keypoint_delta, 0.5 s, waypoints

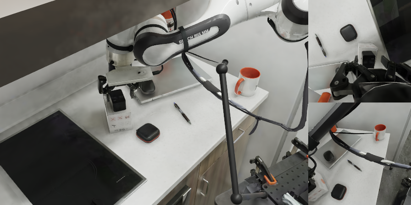R -120 664 799, -9 99 6, -95 -6 -31, 76. Camera 812, 0 65 76, 100 0 0

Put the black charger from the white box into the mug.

R497533499495500500504500501
